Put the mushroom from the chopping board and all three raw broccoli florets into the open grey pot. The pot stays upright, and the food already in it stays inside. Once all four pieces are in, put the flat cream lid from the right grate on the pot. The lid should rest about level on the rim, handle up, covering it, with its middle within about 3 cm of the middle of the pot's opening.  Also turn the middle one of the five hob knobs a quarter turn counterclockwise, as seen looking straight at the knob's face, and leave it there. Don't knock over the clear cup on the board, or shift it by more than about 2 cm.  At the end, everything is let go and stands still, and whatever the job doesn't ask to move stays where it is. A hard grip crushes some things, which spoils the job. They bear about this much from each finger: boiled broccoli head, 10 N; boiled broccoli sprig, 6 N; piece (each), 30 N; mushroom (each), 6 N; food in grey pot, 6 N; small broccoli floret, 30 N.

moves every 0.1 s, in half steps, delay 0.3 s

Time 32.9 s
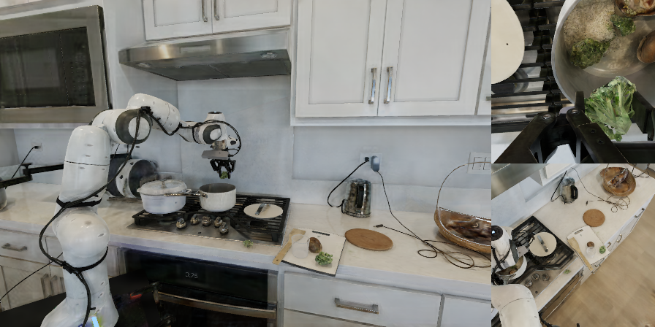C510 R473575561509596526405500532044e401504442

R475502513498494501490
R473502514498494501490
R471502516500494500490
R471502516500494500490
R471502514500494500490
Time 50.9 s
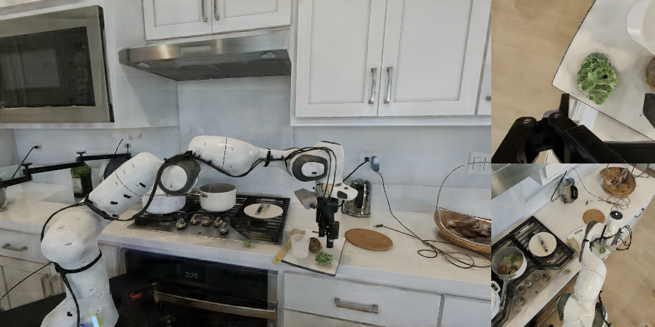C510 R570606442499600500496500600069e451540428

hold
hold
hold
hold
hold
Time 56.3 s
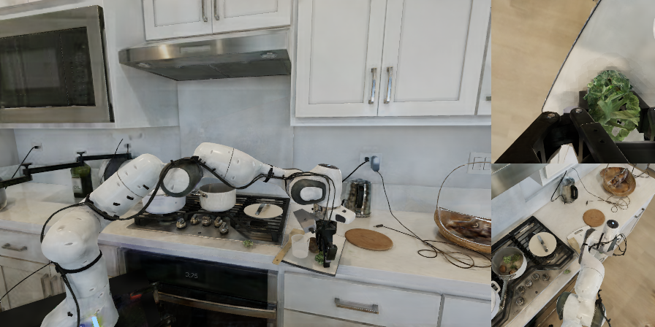C510 R570626443500600500495500600038e451542429

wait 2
R502480499
R502460499499500498490
R500420500
R496388501499500496490
R479364516498500494490
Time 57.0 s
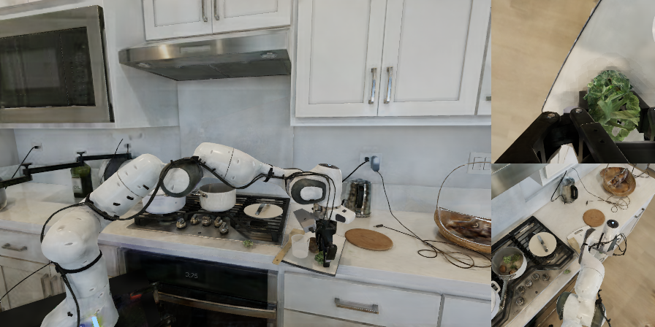C510 R570624443500600500495500600038e451541429

R464354528498502494490
R445380544
R430412554496506499490
R420444557494508502490
R431474537495508503490
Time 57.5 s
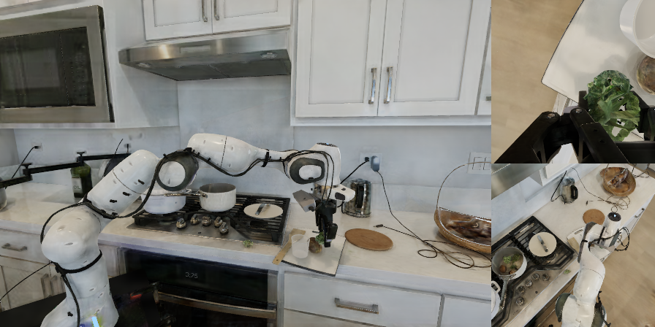C510 R570605446503600502494498600038e448537429

R429484536495508503490
R427488536494508502490
R421486544494510500490
R433486535493508498490
R430484540495508497490
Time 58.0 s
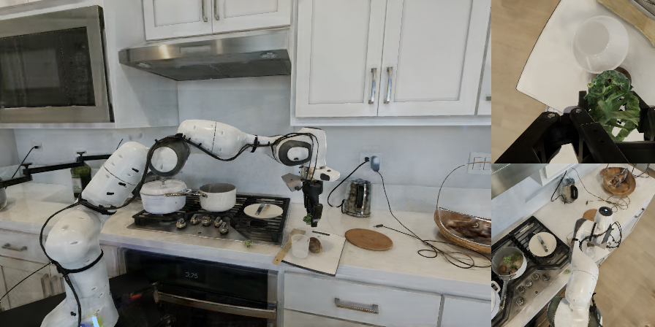C510 R560595459502600503495497600038e440526432

R428484542495508497490
R424484549495510497490
R438488538495508497490
R436488540497508495490
R433488543497508495490
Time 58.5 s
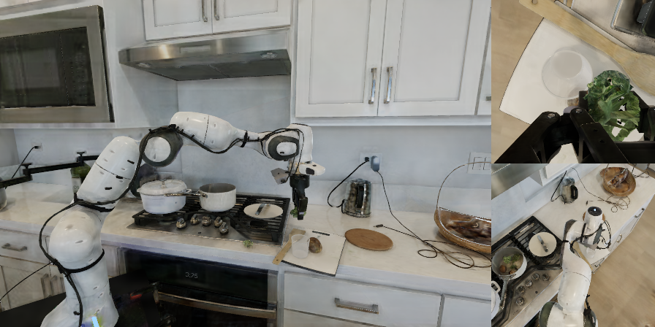C510 R551592468501600502497498600038e434520435

R427486551497508495490
R438488538497508497490
R435486542497508497490
R433486543497508495490
R427486551497508495490
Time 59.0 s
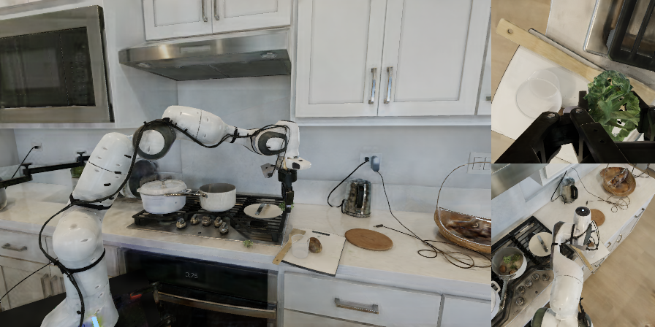C510 R540589480500600501500499600038e427515437

R438490539497506495490
R437488542497506495490
R435488542497508495490
R431488550497508497490
R441490536499508496490
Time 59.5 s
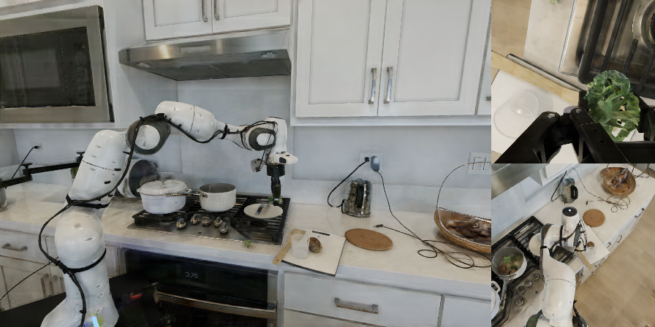C510 R530586491500600501501499600038e421511438

R438490538497508497490
R434488539497508497490
R428486546497508495490
R439488535497506495490
R436488538495506497490
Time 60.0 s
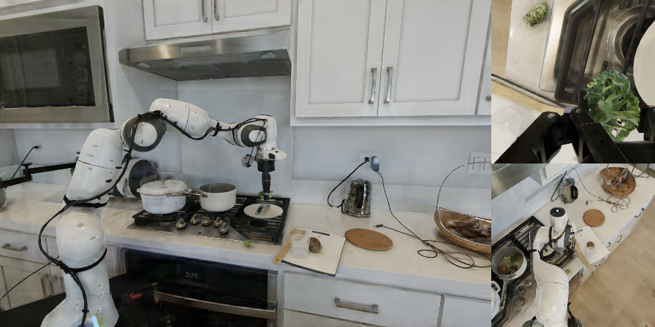C510 R521583502500600502504498600038e417509440

R434488539495508497490
R427488544495508497490
R438490531495508497490
R435488534495508497490
R433488535495508497490
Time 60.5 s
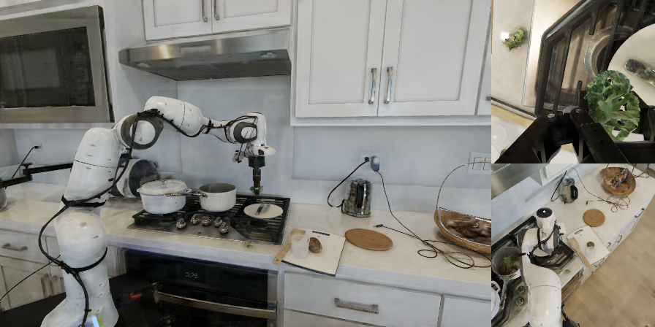C510 R513581512500600502505498600038e414508441

R427486543496508499490
R438490531495508497490
R438490533495508497490
R437490536495508497490
R429488544495508497490
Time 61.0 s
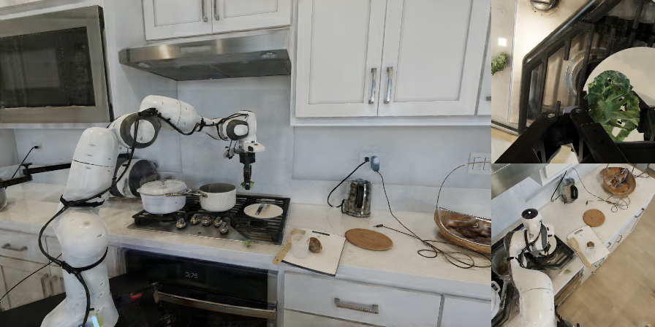C510 R502578523500600502508498600038e410507443

R442488532495506497490
R441488536495506497490
R440488539495508497490
R434488549495508497490
R448490537495508497490
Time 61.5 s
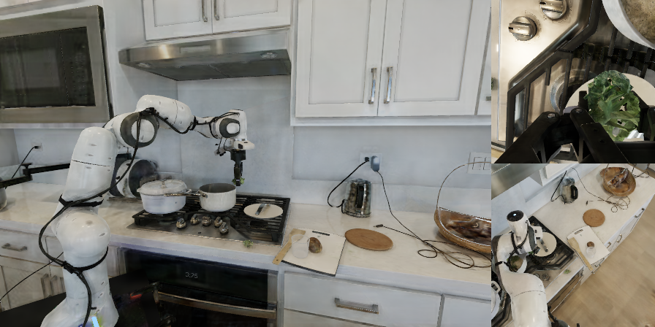C510 R491577533499600502509498600038e408507444

R446494539495508495490
R445496544495508495490
R439500552495508497490
R453500542495508497490
R452504544495508497490
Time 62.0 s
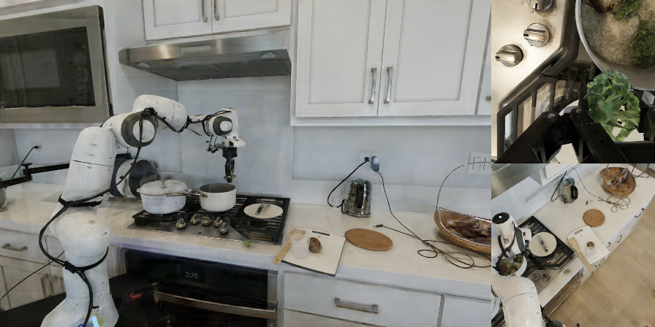C510 R479575543499600502512498599038e405507447

R448506547495508495490
R440506555495508495490
R452504544495508495490
R450516545495508495490
R450526545495508497490
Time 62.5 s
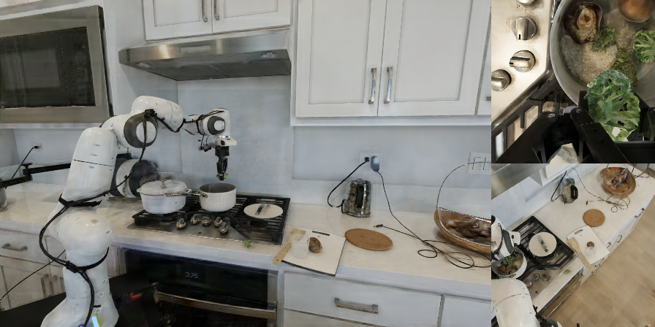C510 R468575552498600502514499599038e404508450

R452532544495508497490
R464556535497506495490
R478574525497504495490
R492570517498504494490
R498578507500504494490
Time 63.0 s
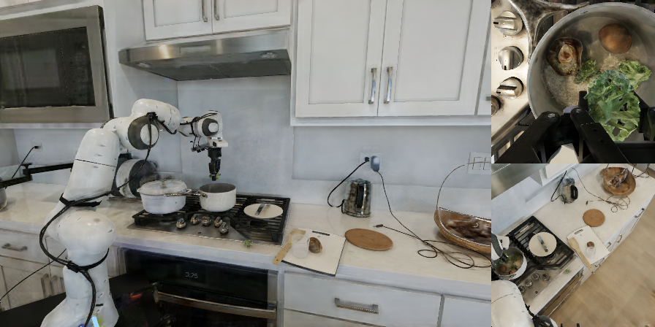C510 R459578560497600500516500599038e403510454

R500576500500504494490
R497566497500504494490
R496560493500504494490
R498552492500504494490
R498544492500504494490
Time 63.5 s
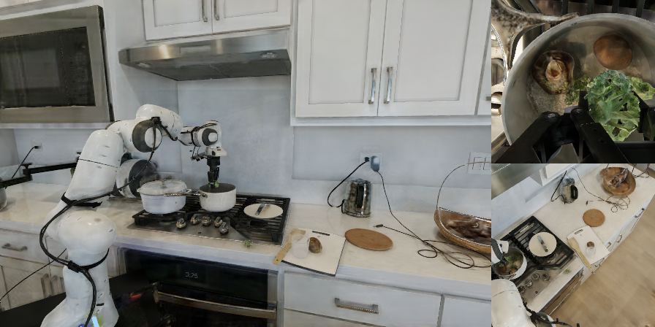C510 R457591564497600499516501599038e403512457

R498536492500504494490
R498532494500504494490
R498528494500504494490
R498528494500504494490
R498528494500504492490
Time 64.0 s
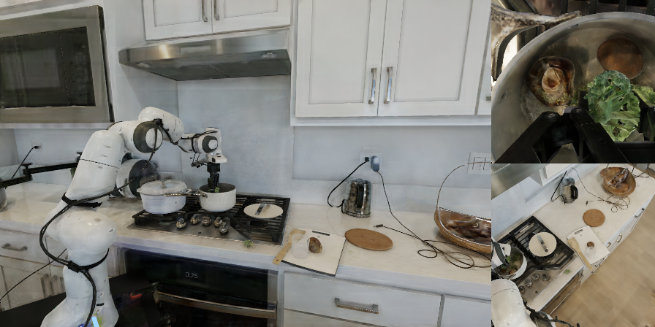C510 R457599563497600499516501599038e404513458

R498528494500504492490
R498526494500504494490
R498520494500504494522
R498514494500504494522
R498510494502502493522
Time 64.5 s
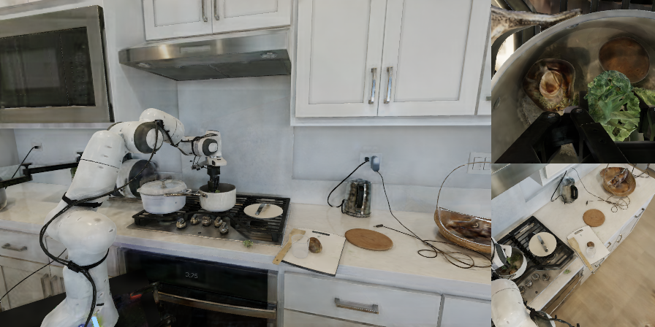C510 R457603563497600499516501599038e404513459

R498508494502502493516
R498508494500502494506
R495506491
R494500491
R492496494
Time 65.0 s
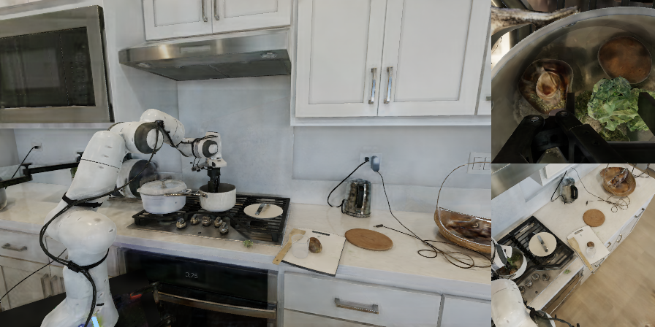C510 R458604564498600500516501599060e404513459

R495494495
R497494497
hold
hold
R502504501
